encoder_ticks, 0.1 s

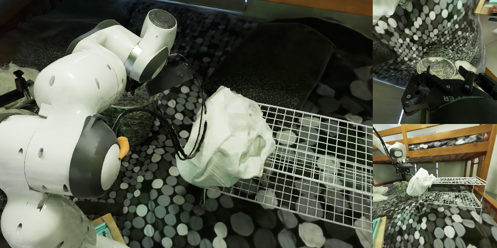R joints 40 -10 6 -125 24 129 -62, 450 -345 404, 38 5 -92, -8 100 2, 88. Camera -340 -49 1144, 58 -34 -74, -50 -87 0
2503,1940,2122,621,2319,3520,1346,88

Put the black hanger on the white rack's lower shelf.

2496,2158,2109,819,2278,3510,1269,88
